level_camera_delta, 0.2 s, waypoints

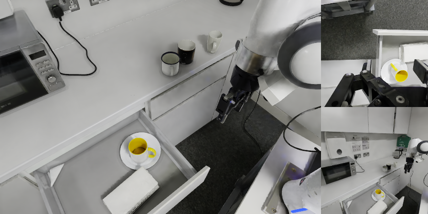R 197 483 341, -11 98 -15, -76 -18 -62, 73. Camera 710, 0 80 61, 100 0 0

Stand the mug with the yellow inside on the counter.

R419549501513490507489
